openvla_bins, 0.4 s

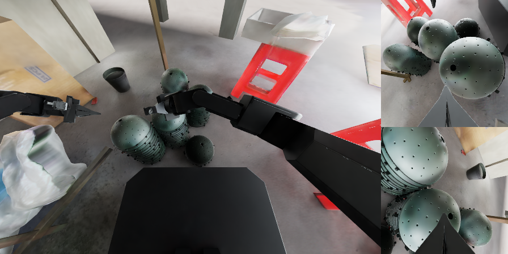R -140 -78 486, -68 3 73, -23 -96 -18, 0. L -412 -60 473, 77 9 63, -6 100 -7, 0. Base. Camera 771, 0 -50 -87

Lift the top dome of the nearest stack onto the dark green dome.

102 140 123 131 124 126 0 103 149 139 127 128 125 0 128 128 128
